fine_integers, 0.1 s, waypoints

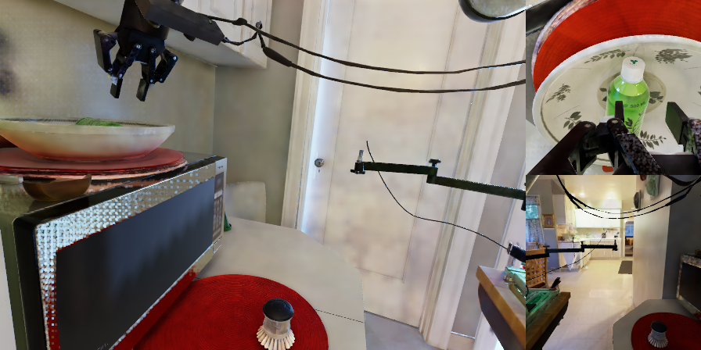R 851 77 451, 43 -12 -90, 31 95 2, 45. Camera 440 497 428, 31 -93 -21, -94 -33 7
85132,7682,45074,4229,26490,-660,4479

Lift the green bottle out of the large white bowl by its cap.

86567,7156,45063,4350,26226,-1045,4484
